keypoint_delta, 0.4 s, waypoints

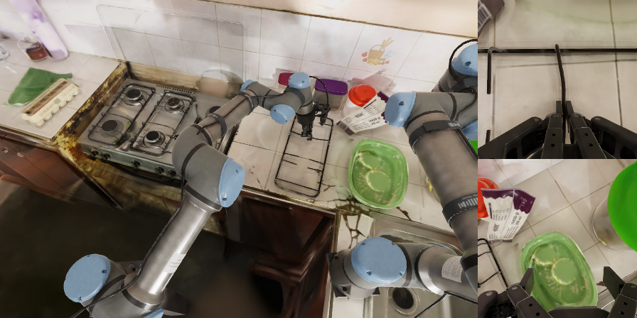R 573 640 548, 26 94 24, 69 0 -72, 87. L 293 918 717, 30 95 -10, -34 1 -94, 7. Camera 956, -2 83 55, 100 2 0

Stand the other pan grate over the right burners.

R500500500497500504503500497 L490449498503501506498501493
